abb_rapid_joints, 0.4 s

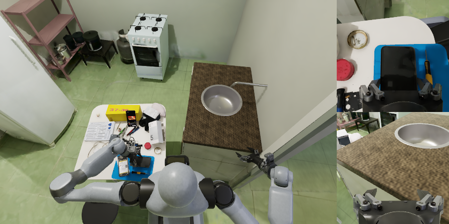R joints -132 50 110 122 51 -36 -55, 293 -451 229, 74 31 -60, 37 -93 -1, 90. L joints 147 2 -95 -120 -18 18 60, 289 265 45, -4 -34 -94, -99 11 0, 81. Camera -145 16 1328, 57 2 -82, -1 -100 -3
T_ROB_R: MoveAbsJ [-131.7,49.9,109.6,121.6,50.7,-36.1,-55.3], vmax, fine, tool0;
T_ROB_R: g_MoveTo 89.8;
T_ROB_L: MoveAbsJ [146.9,2.2,-94.7,-119.6,-17.6,17.6,60.1], vmax, fine, tool0;
T_ROB_L: g_MoveTo 81.2;

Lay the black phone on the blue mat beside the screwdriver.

T_ROB_L: MoveAbsJ [149.0,3.8,-93.1,-118.4,-17.4,16.7,56.6], vmax, fine, tool0;
T_ROB_L: g_MoveTo 39.9;
